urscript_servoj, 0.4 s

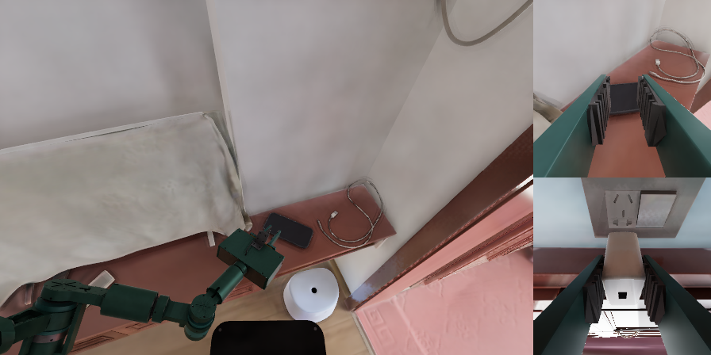R joints -96 -11 -2 -104 -66 99 90, 413 -822 417, 99 -15 1, -1 1 100, 28. L joints 60 89 2 -75 39 60 -95, 391 -19 134, 75 -50 -43, -56 -83 -1, 23. Torso joints 41. Base. Camera 63 -3 832, 61 0 -79, -1 -100 -1
servoj([-1.6755, -0.1877, -0.0278, -1.8235, -1.1561, 1.7211, 1.5777]) # right
rq_move(166) # right
servoj([1.0549, 1.5448, 0.0310, -1.3033, 0.6867, 1.0558, -1.6559]) # left
rq_move(182) # left
set_torso([0.041])
set_base([0.000, 0.000, 0.0000])

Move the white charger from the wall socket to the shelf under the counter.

servoj([-1.6842, -0.1830, -0.0446, -1.8235, -1.1601, 1.7465, 1.5824]) # right
rq_move(255) # right
rq_move(187) # left
set_base([0.000, 0.000, 0.0005])
